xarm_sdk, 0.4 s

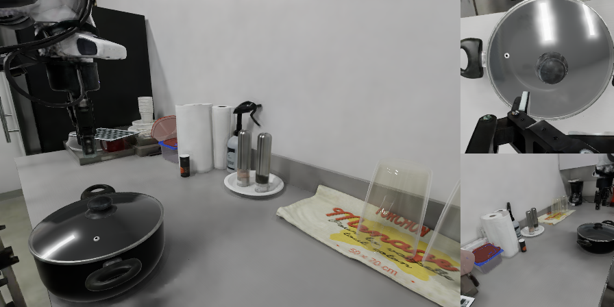R 376 -106 262, -1 2 -100, 14 99 2, 88. Camera 269 -611 402, 66 68 -31, 72 -69 2
arm.set_servo_cartesian([375.7, -105.9, 261.7, 179.1, -0.4, 172.0])
arm.set_gripper_position(850)

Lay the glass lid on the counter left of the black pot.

arm.set_servo_cartesian([380.3, -115.4, 246.4, 179.8, 0.3, 172.7])
